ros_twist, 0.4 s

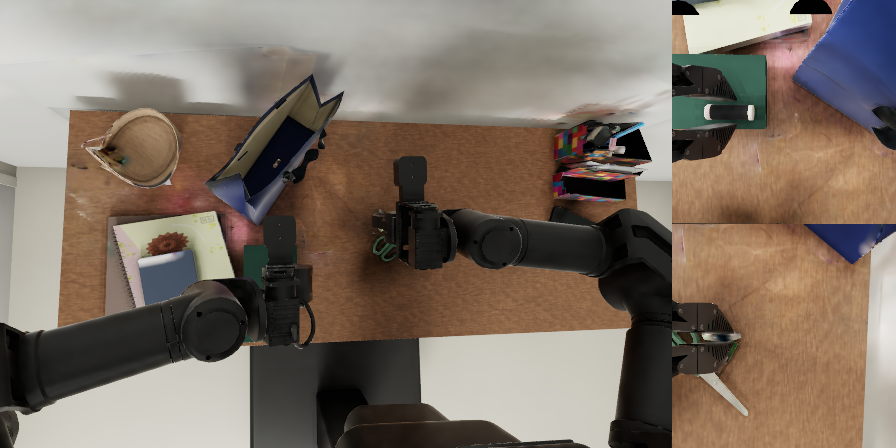R 374 -28 46, 18 1 -98, 7 -100 0, 10. L 266 185 76, 10 0 -100, 0 -100 0, 29. Camera 301 204 848, 7 -16 -99, -1 -99 16

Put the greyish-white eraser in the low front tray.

right_twist: {linear: {x: 0.015, y: -0.114, z: 0.136}, angular: {x: 0.00, y: 0.00, z: 0.00}}
right_gripper: {position: 0.000}
left_twist: {linear: {x: -0.001, y: 0.000, z: 0.079}, angular: {x: 0.00, y: 0.00, z: 0.00}}
left_gripper: {position: 0.030}
